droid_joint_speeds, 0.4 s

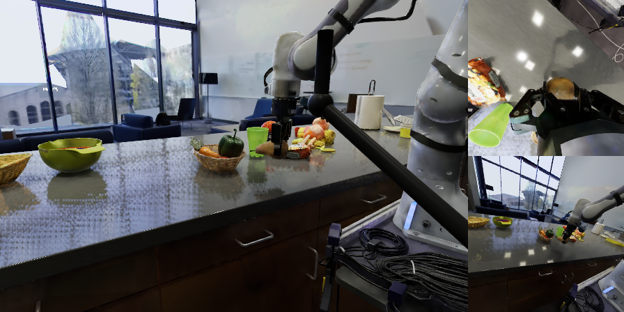R joints 21 -17 1 -156 1 142 -5, 369 148 76, 4 1 -100, -43 90 -1, 63. Camera -225 815 279, 76 -61 -24, -63 -78 0

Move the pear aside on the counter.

[0.09, 0.23, 0.08, 0.20, 0.00, 0.02, -0.11, 0.74]
